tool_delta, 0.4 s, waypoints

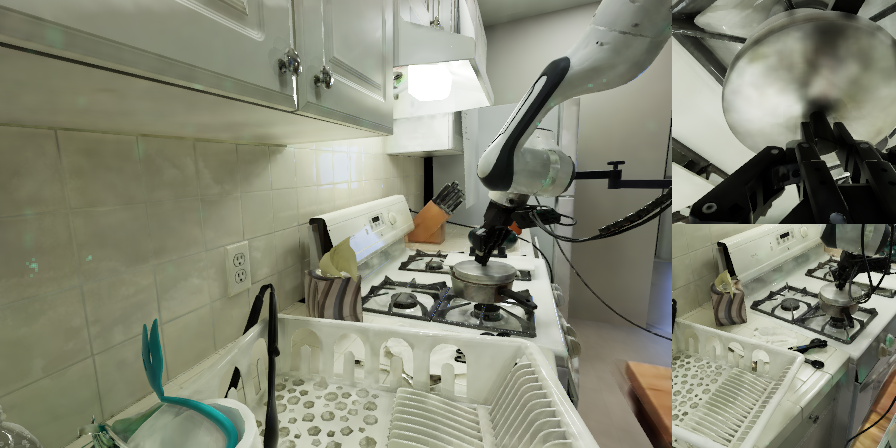R 384 241 852, -18 93 31, -87 -1 -49, 22. Camera 373, -1 16 99, 100 4 0

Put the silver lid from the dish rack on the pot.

R495498508500499501478
